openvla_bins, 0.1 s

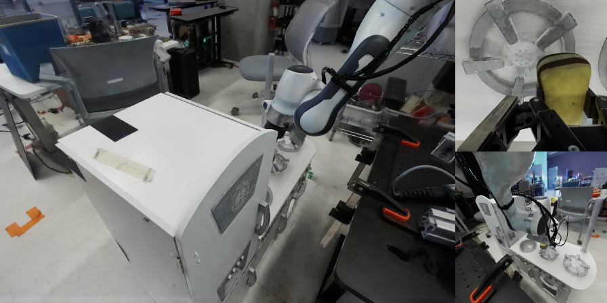R 137 17 845, -19 72 67, -49 52 -70, 41. Camera 623, 1 -76 -65

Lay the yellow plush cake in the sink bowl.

127 135 119 128 132 131 4
